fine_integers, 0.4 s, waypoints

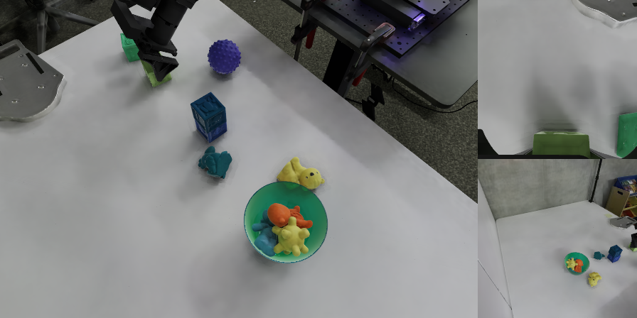R 549 -304 28, 64 -16 -75, -20 -98 4, 54. Camera 756 258 627, -29 -34 -89, -75 66 -1
54911,-30409,2786,28328,-2580,10532,5436

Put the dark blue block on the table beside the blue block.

54736,-30260,2666,28374,-2605,10398,7400
